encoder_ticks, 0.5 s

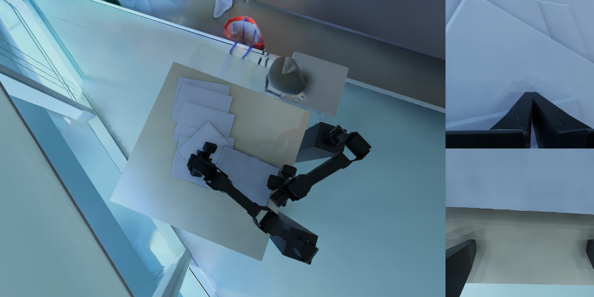R joints 60 114 76 -52 0 61, 181 32 12, 0 1 -100, -2 -100 -1, 81. L joints -20 154 130 -20 14 -25, 618 8 26, 57 -47 -67, -18 -87 46, 0. Camera 470 81 1070, 4 -12 -99, -95 -32 0
2728,3350,2918,1461,2048,2741,81,1821,3798,3526,1822,2210,1767,0

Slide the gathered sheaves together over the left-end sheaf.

2728,3350,2918,1461,2048,2741,82,1820,3800,3498,1857,2200,2058,0
